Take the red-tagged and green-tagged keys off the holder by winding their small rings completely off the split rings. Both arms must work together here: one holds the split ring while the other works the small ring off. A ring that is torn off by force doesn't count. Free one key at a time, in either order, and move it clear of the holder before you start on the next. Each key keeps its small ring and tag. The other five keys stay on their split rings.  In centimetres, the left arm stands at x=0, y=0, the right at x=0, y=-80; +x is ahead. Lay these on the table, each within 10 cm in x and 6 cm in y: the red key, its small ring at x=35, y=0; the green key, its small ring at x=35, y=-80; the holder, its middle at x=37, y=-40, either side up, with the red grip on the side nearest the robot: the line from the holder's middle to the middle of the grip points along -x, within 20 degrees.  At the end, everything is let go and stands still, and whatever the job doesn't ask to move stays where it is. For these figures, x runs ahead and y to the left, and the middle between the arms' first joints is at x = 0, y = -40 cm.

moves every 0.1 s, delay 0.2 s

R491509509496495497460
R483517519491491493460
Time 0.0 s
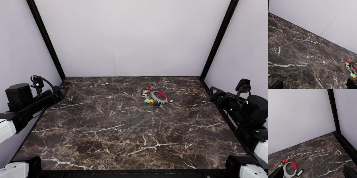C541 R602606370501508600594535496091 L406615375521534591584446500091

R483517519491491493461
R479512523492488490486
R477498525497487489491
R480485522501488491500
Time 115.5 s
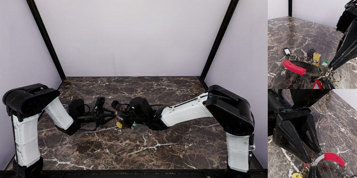C541 R478642362427549548542477588002 L473647367596515525528480406027

L499502497
L499502497
L500502498
hold
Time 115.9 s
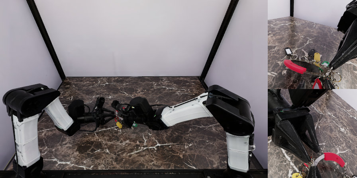C541 R478642362427548548542477588002 L473647367595515527530479407027

hold
hold
hold
hold
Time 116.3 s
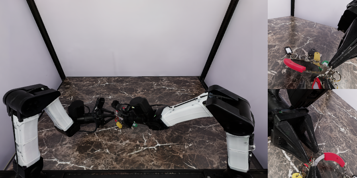C541 R478642362427548548542477588002 L473648366595515528531479407027

L501499498500499500500
L502499498499497500500
L503498496500495500500
L503496496500493500500
L502495499501494500500
L500492502502495499500
L499489505503497498500
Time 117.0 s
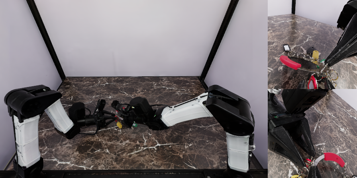C541 R478642362427548548542477588002 L474650364594517530534477409027

L499489504503498498500
L499490503503499499500
L499490503503499499500
L499491502
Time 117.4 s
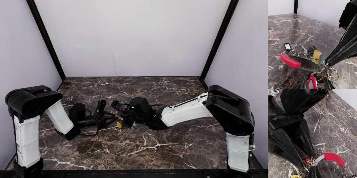C541 R478642362427548548542477588002 L474650364593517533536477410027

L499494501
hold
hold
hold
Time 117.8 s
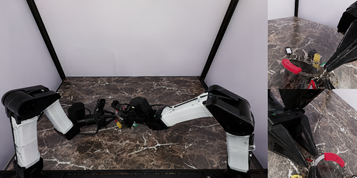C541 R478642362427549548542477588002 L474647365593515534536479409027

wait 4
L502501501
L504502501
L505502502
L506502502
L506502502
L506502501
L505502502
